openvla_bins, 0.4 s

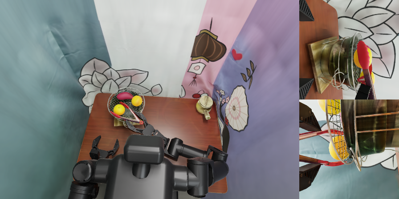R -124 110 1137, -77 -64 10, -61 66 -44, 70. L -261 240 1170, 19 -67 72, 98 19 -8, 108. Camera 1261, 2 -51 -86

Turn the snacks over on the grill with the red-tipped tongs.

127 128 129 128 128 128 161 128 128 128 128 128 128 255
